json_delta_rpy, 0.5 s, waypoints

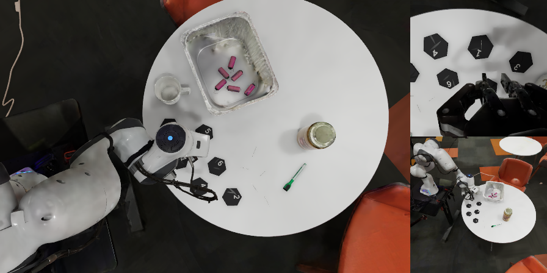R 514 18 103, 2 1 -100, -35 94 0, 34. Camera 564 -71 1207, 2 9 -100, 96 -28 0

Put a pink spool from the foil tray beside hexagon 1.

{"arm": {"position": {"x": 134.4, "y": 105.2, "z": 52.4}, "rotation": {"roll": 2.3, "pitch": -5.3, "yaw": 2.7}}}
